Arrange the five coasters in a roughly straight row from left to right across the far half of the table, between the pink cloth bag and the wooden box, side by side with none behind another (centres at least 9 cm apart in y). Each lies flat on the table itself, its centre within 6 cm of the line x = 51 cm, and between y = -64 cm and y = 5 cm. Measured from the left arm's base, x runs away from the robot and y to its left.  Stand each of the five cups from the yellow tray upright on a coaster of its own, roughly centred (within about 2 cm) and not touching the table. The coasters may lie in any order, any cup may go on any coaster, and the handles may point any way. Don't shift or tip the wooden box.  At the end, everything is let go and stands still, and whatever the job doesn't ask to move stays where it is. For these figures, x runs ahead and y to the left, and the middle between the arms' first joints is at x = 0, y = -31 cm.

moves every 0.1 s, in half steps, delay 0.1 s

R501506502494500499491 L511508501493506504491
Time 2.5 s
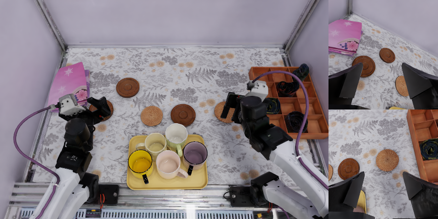C560 R564696367505546589599512488087 L431688369486508599590459516087

R500514503490498500491 L520518502485510507491
R499524506482498500493 L537530504474518513493
R496526508477496501500 L551530505470526517500
R496524511474496500500 L558522507467532519500
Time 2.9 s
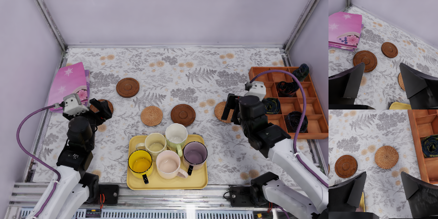C560 R564701367505552585599509488079 L433694369489518598591463517078

R494518515476496502500 L560516508468532521500
R493516516474494503500 L559518506468534521500
R493520516474494503500 L561522505466534522500
R493520516471494503500 L558524504465534521500
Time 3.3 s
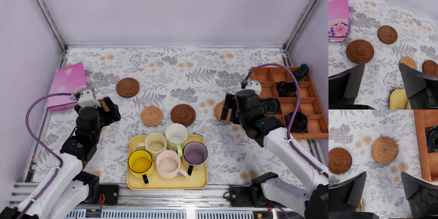C560 R564708368505565575599506488079 L442702370500537593596475510078

R491522515471494503500 L559522506465534521500
R494522515472492500500 L559518506467534519500
R496522514472492500500 L561520505467534519500
R496524514472492500500 L561522505467534519500
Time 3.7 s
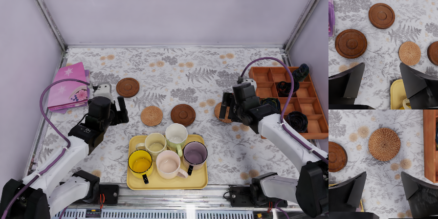C560 R564714369504577563599505488079 L450709370509557582599486499078

R496524514470492501500 L559524503465534518500
R496524514470492501500 L558524504465534518500
R496526514470492501500 L558524504465534518500
R496526511470492501500 L559524503464536519500
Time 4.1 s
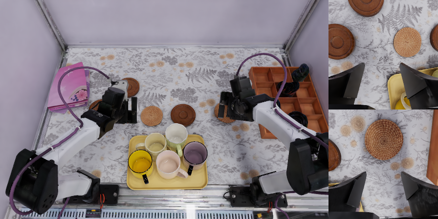C560 R564721371503587549599502489079 L458716371514573567599494486078

R496526511469492500500 L558526502464536519500
R498524510470494498500 L557526500463536518500
R498522510472494500500 L552526497464534516500
R499512506480494501500 L537516495473526511500
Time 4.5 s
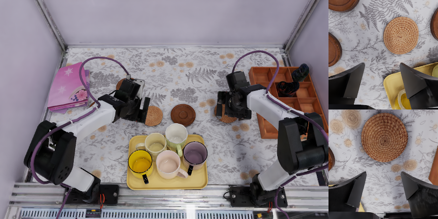C560 R563727372503594535600500491079 L467723372515586548596499472078

R501506502486496501500 L533510493478524511500
R501498502490496500500 L528506493479522509500
R499496506490496500500 L530504499481520508500
R499496508493496501500 L527504499482518507500
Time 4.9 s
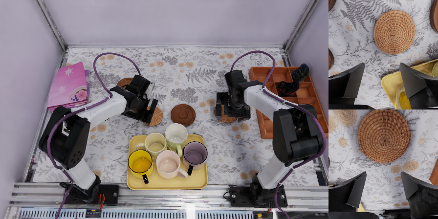C560 R564729372503596527600499492079 L471727372514592536593501463078

R501496507493498501500 L519500495487514506500
R501494504 L517496496488514504500
R502490506 L519496498488514504500
R501490507 L521498501488514504500
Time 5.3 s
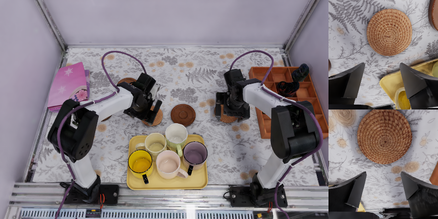C560 R563730372503597525600499493079 L474729372512595528591501458078

R501490507 L522500498488514504500
R499492506 L517498496490512503500
R501496502 L513492497493510501500
L509488498496506501500
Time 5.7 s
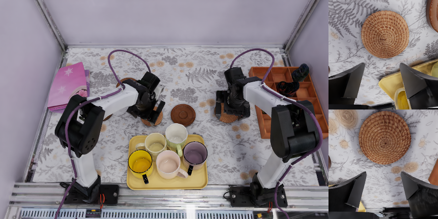C560 R563729373502597525600499493079 L476731372511597523589501454078

L509486498
L508486501
L508488501
L507490502
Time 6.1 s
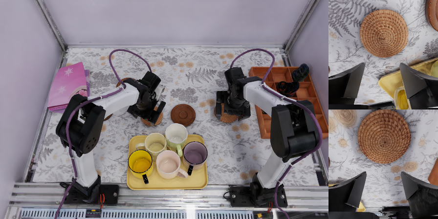C560 R564729373502597524600499493079 L476730372510597522588501453078

L504494499
hold
hold
hold
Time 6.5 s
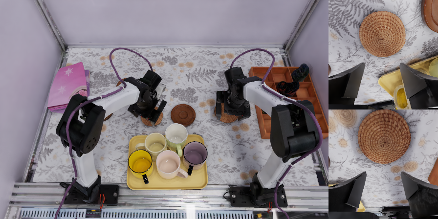C560 R564729373502597524600499493079 L477729372511597521588501452078

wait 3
R501522502503498500500 L500522500
R504546502 L500544497
R504554502 L500552497
R506558495 L498554494
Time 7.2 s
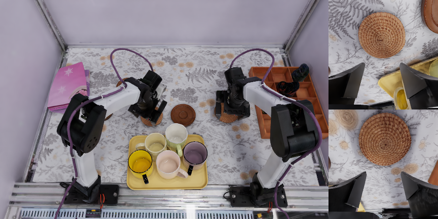C560 R564731374502597525600499494079 L477731372511597521588500452078

R505542503 L500540503
R503526513 L506526513
R502518512 L504518512
R501512507 L504510507
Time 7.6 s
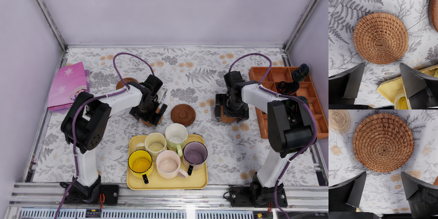C560 R564736374502597524600499494079 L477737372510598519587501451078

R499506506 L505502509
R499504506 L503500510505500496500
R499504506 L503500510505500496500
R499504506 L504498507505500496500
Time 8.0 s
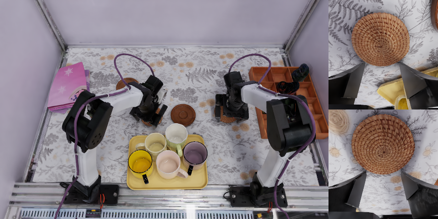C560 R564737375502597524600499494079 L477737372510598519587500451078

R501504520 L508500522505498496500
R504504533 L512500534505498496500
R504502546 L518498547506498498500
R503496557 L521498555507498496500
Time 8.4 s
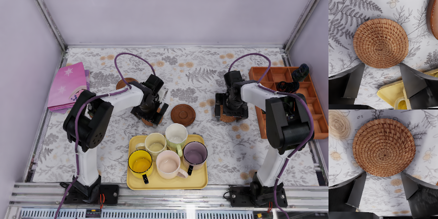C560 R565738377502597524600500494078 L479737374512597521587500451078

R503498554 L517498556507496496500
R504498549 L513498557506496498500
R504498543 L513498557506496498500
R504498540 L514498555506498498500
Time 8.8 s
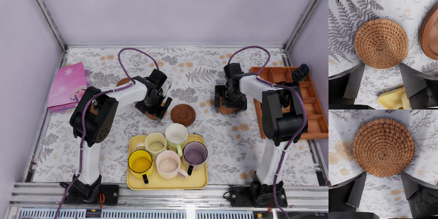C560 R565738387502596527600500494078 L483737382514596524588500452078

R506498539494498499500 L515498550506498498500
R506498539493498498500 L515498550
R506498536493498498500 L515500550504498499500
R505500537493498498500 L514500548504498499500
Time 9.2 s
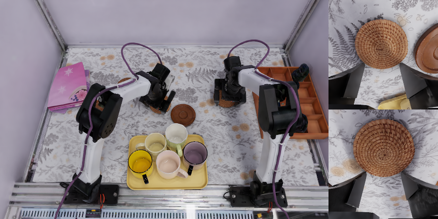C560 R565737396502596527600500494078 L488737391516595528588499452078

R504500533492498499500 L510502544503498500500
R505498535492500499500 L510500544503498500500
R505500532492500499500 L509500546503498500500
R507498528492500499500 L508502545503498500500
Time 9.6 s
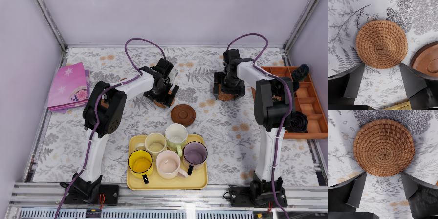C560 R566738405502596527600500495078 L492737398518593532587499452078

R505496516492500499500 L508502545
R504496507492500499500 L508502545501498502500
R501476486492500499500 L508502545501498502500
R500458474493498501500 L507502541501498502500
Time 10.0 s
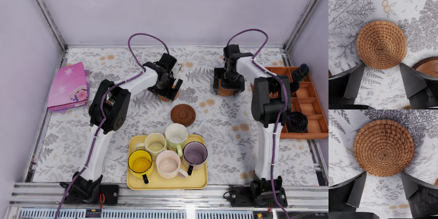C560 R566737410502596527600500494078 L497736406520592534587499451078

R492440462494500499500 L502504534
R487420459 L497504528
R461422452500506500500 L492494512
R440430446503510500500 L486482499497498505500
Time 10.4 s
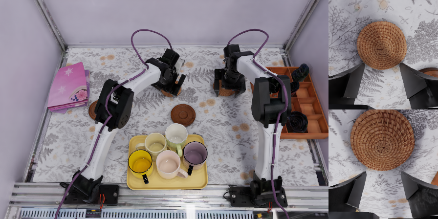C560 R567735407502597523600499494078 L500736412522591536587499451078

R437452448503510500500 L482480491497498505500
R427478436497512500500 L483466485
R431490435497516497500 L485446484
R430490433499520496500 L486428483
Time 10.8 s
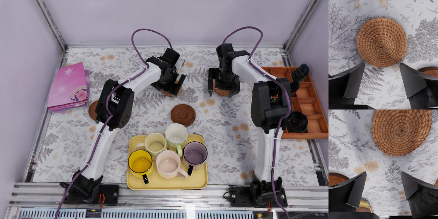C560 R557730401501597523600501492078 L499736411520592534587499451078

R443482449502516496500 L490424488
R441474456507518496500 L481418495507504499500
R439474457507520496500 L470422501507508499500
R433480446506522495500 L460428502506512501500
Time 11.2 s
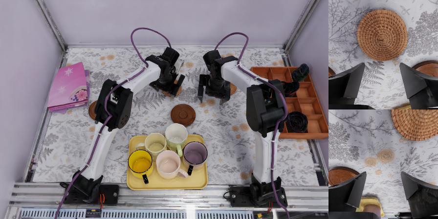C560 R547731394502598521599501487078 L498733409519593532587499451078

R442480454505516496500 L463442499503510500500
R443482449505518496500 L440456500501516502500
R446482449505520496500 L423466501500524503500
R439482441506522495500 L409470499498530504500
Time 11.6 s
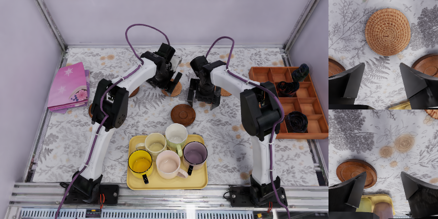C560 R536731388503598521598501482078 L493729410520593531584500445078

R448480449506518495500 L423470501500526503500
R449482446503518495500 L422474496498528504500
R453482445503520495500 L423478491495532504500
R445484439502522493500 L412480490494538505500
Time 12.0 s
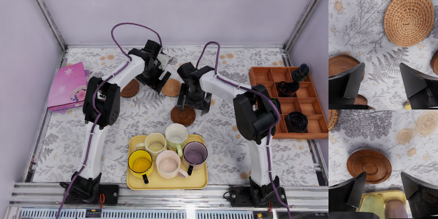C560 R525732382504597522597501477078 L481729412522594528577501436078

R456484446502518493500 L426478488495530504500
R461484452502516493500 L419478489495530504500
R470484463502516493500 L419480486495534504500
R467484465504518492500 L409480486493540504500
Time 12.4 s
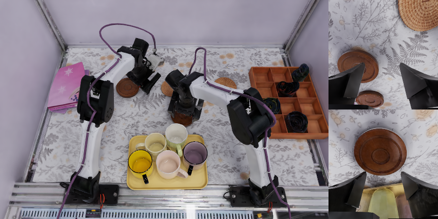C560 R516732375505598521596501471078 L470730414523595523568502426078

R473486470504514492500 L429478486494530502500
R487492477502510490500 L425478487494532502500
R506500485500508490500 L433478490494532502500
R515500490501508489500 L434478492494534502500
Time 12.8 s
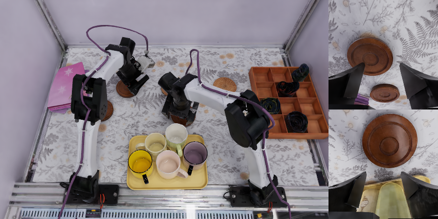C560 R511730372505597523595503468078 L458731414523596517557501418078

R515500493501506489500 L441482494496530501500
R515498493501504489500 L454494488493522501500
R512498493500502490500 L463504483490518500500
R505498493501500494500 L472506484490516500500
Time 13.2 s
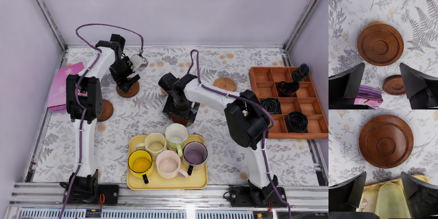C560 R512730371508597523594500465078 L449728415523596515546503411078

R499498496 L473506486490516500500
L473506486489512499500
L475506485489510499500
L476506483490510498500
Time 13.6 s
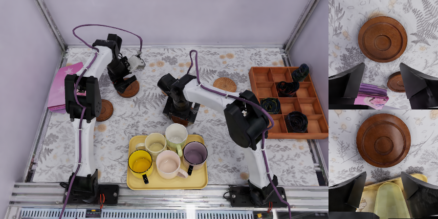C560 R513730371510597523594498465078 L446728416523597513540503408078

L478506482490508498500
L479506484490508498500
L483506483490506498500
L489506483490504498500
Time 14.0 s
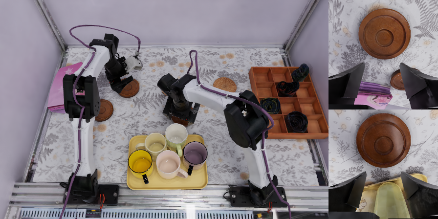C560 R513730371510597523594498465078 L443728416523597512536503407078

L495504484490502498500
L497504484490500498500
L497504484492500496500
L496504483492500496500
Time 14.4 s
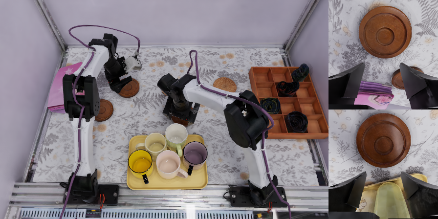C560 R513730371510597523594498465078 L442728416523597511535502406078

L497504484492500496500
L497504487493500498500
L498504491
L500502497
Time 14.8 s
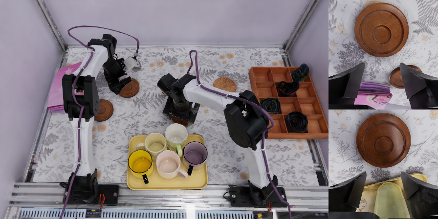C560 R513730371510597523594498465078 L441729414524597508535499406078

hold
hold
hold
hold
hold
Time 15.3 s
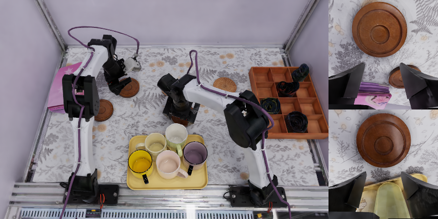C560 R513730371510597523594498465078 L441729413524597507535498406078

hold
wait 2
R501520494 L498518501500496500500
R498540488 L497536500500494500500
R501546489 L497542500500492500500
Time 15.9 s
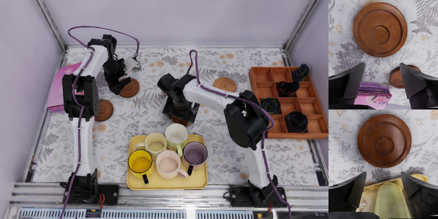C560 R512730371510597524594499465078 L442729414524597507535498406078

R501542489499498498500 L496548495500492500500
R500530500 L499538498500492500500
R502526506 L501530502500492500500
R505524503 L507520505500494500500
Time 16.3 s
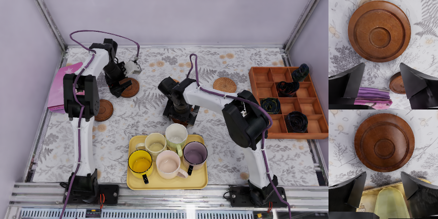C560 R512734371509597525594500465078 L441734413524597507535498406078

R509522498495498497500 L511520504500494500500
R510516497495498497500 L511518501
R509514495 L510512502
R518512509 L506506501
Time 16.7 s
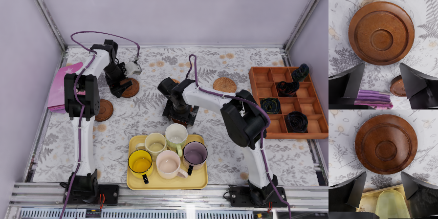C560 R512735371509597524594500466078 L442736414524597508536498407078

R529512520 L506506501
R537510532496496498500 L522506498498492501500
R541508541 L538506500500490500500
R546504553499492498500 L553506498500490500500
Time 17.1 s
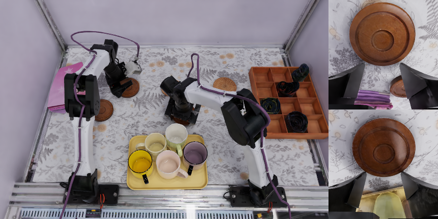C560 R515736374509597523594499467078 L442736414524597508538498407078

R549502563500490500500 L561504499501490502500
R549500576500488500500 L567504500500488503500
R548496585501488502500 L570504500500484503500
R544496588501486502500 L565504501501484504500
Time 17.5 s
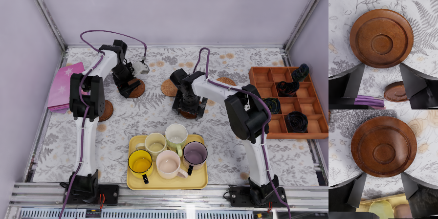C560 R523737383509597522595498469078 L452736414525597508540497408078

R541496585500484500500 L559500503503484503500
R536496582500484500500 L546498506504484505500
R535498577497486500500 L537496511505486503500
R531498563496488498500 L522490511504488505500
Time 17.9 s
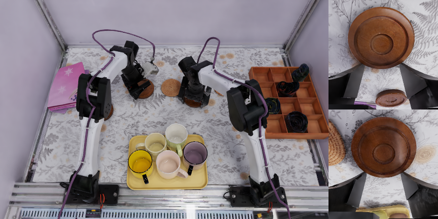C560 R528737397507596525596500474078 L461737412525597507544496410078

R526498551493488498500 L512484508504490505500
R522498536493490498500 L497460503504492505500
R518498529493490498500 L484438493502494506500
R517494517493494498500 L469432481502490506500
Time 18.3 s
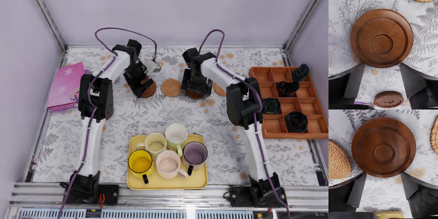C560 R531737407506596526598500478078 L464736413525596509546496411078

R516490510494496499500 L459428474505486506500
R512470496 L442436457505472506500
R507450484 L423448444505460506500
R505448483 L432460457508462506500
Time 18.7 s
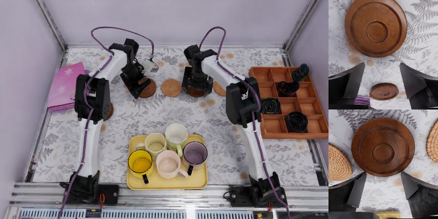C560 R532736409506597525598499480078 L460731408523597507551494414078

R498434476501496502500 L434472466512460506500
R493420467505492503500 L435478471514458504500
R492416468508490504500 L441482468514460504500
R482412450513480507500 L434478466514456504500
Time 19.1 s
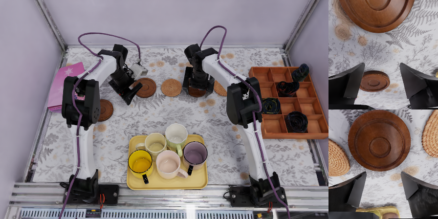C560 R533733406507597523598498481078 L450731399521597508565493425078

R469418437519470508500 L431476469517454505500
R467436437516468507500 L440478471515460506500
R459434446524464511500 L435480468513458507500
R453432455529462513500 L434482466513456507500
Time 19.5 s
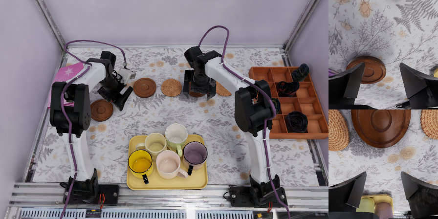C560 R532724396503596527600499492078 L441731391518598513578494438078

R464444459526468513500 L438486465511460507500
R459436456527464514500 L432486460511456507500
R455434454530462514500 L429486460512456508500
R462444456524466511500 L438488462511460507500
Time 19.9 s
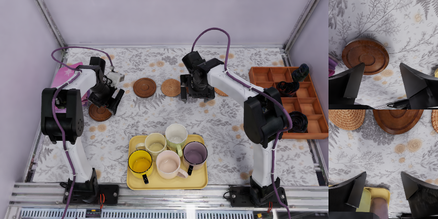C560 R528719388495594535600502508078 L433731384515598516588495453078

R458440452526464513500 L441488466511464507500
R456438449527462514500 L447488473511466507500
R465450454523466512500 L455492477509472508500
R461444449526464513500 L469490487509480508500
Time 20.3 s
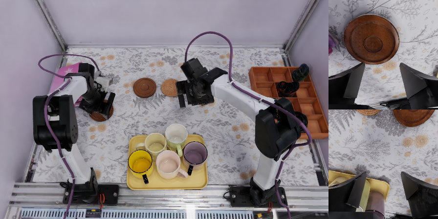C560 R524713379486590541597504525078 L426731378511598519595495468078

R456440449527462514500 L480488498509488508500
R464450452523468512500 L486488501509492508500
R463446448523464512500 L487488500508494506500
R464446452524466514500 L487488500506494508500
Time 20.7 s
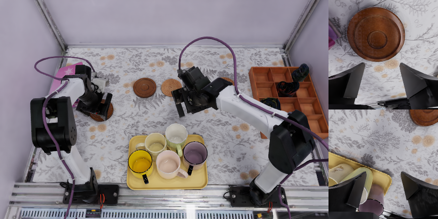C560 R519707370476586546591504541078 L424731377510597520596495472078

R465454451523468512500 L486488499506494508500
R465458454522468511500 L489490499506494508500
R467462462520470512500 L492494499504496505500
R473470470519472510500 L496500501
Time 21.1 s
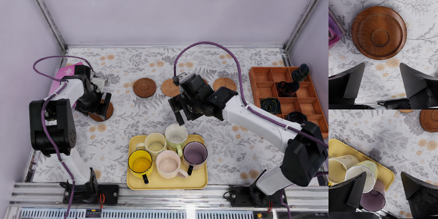C560 R516702362466581548584502554078 L423729377507597523597499474078

R477476475516476510500
R479476481514480511500
R479482486514482511500
R480490488513482510500
